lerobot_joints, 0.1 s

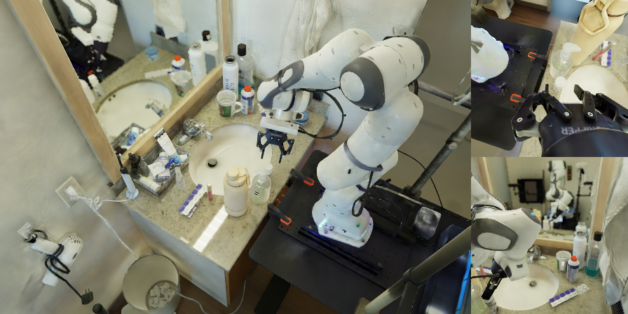R joints -33 -7 9 -158 31 124 25, 293 -39 143, -15 52 -84, 96 27 0, 67. Camera -1 673 1193, 32 -50 -81, -84 -54 0
{"j1.pos": -33.2, "j2.pos": -7.4, "j3.pos": 8.7, "j4.pos": -157.7, "j5.pos": 30.7, "j6.pos": 124.2, "j7.pos": 24.8, "grip.pos": 76}

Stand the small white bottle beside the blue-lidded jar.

{"j1.pos": -32.5, "j2.pos": -8.3, "j3.pos": 8.8, "j4.pos": -157.8, "j5.pos": 32.5, "j6.pos": 121.6, "j7.pos": 24.5, "grip.pos": 76}
